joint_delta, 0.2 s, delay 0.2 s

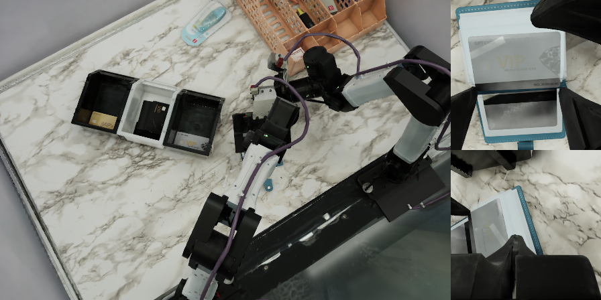R joints 15 103 33 37 -47 4, 319 -96 33, 39 84 -36, 70 -53 -48, 0. L joints -58 112 74 -25 -17 -29, 261 -44 32, 48 -21 -85, -42 -91 -1, 87. Camera 49 195 1062, 22 -14 -97, -53 -85 0

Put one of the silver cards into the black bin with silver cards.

R499502498484493498500 L500514521482486469501
